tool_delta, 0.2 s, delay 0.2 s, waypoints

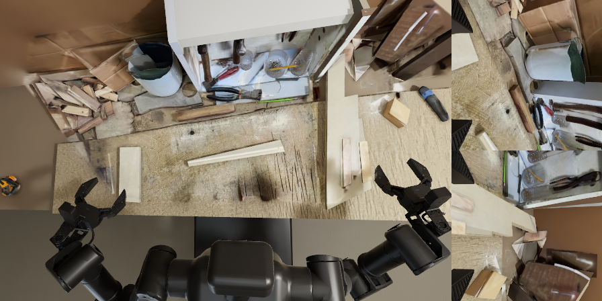R 501 984 71, -21 50 84, 98 8 20, 108. L -477 970 -5, 29 58 76, 93 1 -36, 108. Camera 1201, -7 99 11, 100 7 0

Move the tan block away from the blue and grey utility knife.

R504590610484500521500
